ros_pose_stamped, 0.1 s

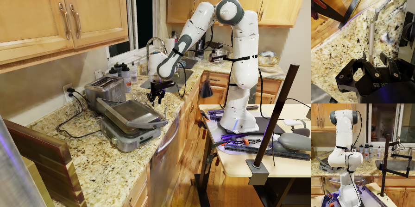R 471 -133 79, -1 1 -100, 80 60 0, 46. Camera 455 896 639, 2 -88 -48, -100 -2 0
pose: {position: {x: 0.4712, y: -0.1325, z: 0.0786}, orientation: {x: -0.448, y: -0.894, z: -0.002, w: 0.007}}
gripper: {position: 0.0464}

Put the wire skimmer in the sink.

pose: {position: {x: 0.4722, y: -0.1355, z: 0.0567}, orientation: {x: -0.457, y: -0.889, z: -0.002, w: 0.002}}
gripper: {position: 0.0469}
